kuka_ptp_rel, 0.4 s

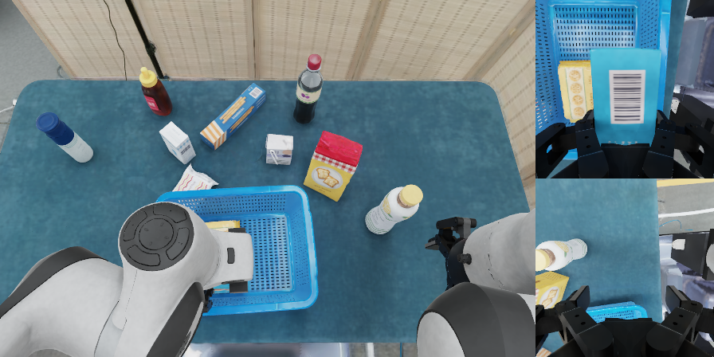R joints 1 -41 0 -153 0 112 44, 331 -247 326, 1 0 -100, -100 -2 -1, 85. L joints -6 -31 -20 -164 -14 134 21, 304 110 200, -1 0 -100, -98 -18 1, 51. Camera 250 2 855, 36 3 -93, 12 -99 1

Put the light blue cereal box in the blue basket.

L: PTP_REL {A1 -0.07, A2 3.79, A3 -0.53, A4 -1.25, A5 -0.03, A6 5.13, A7 -0.05}
L: GRIP(10.9)
